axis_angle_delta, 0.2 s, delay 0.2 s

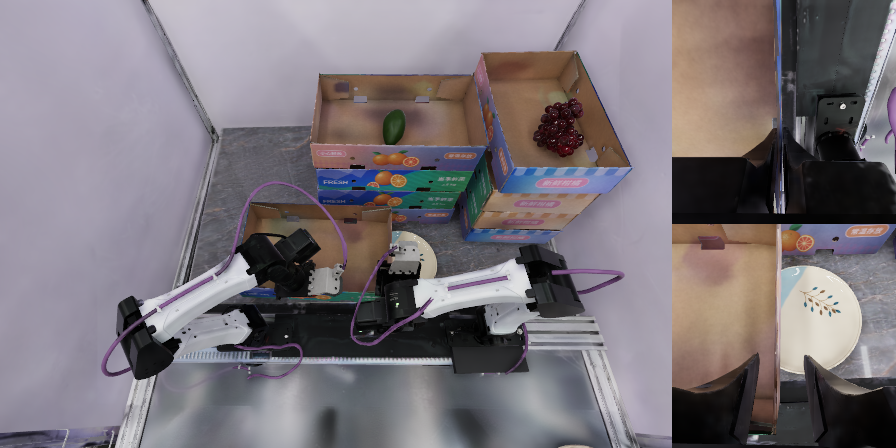R 125 -66 146, 87 -5 -50, -7 -100 -1, 46. L 89 185 131, 0 -25 -97, -100 7 -1, 3. Camera -180 47 955, 49 3 -87, -1 -100 -5

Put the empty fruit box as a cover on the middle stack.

right position: 0.8 0.1 -0.4; rotation: -0.34 -0.94 -0.05 1.5; gripper: 4.6
left position: 0.0 0.0 0.0; rotation: -0.32 0.55 -0.77 0.2; gripper: 0.0
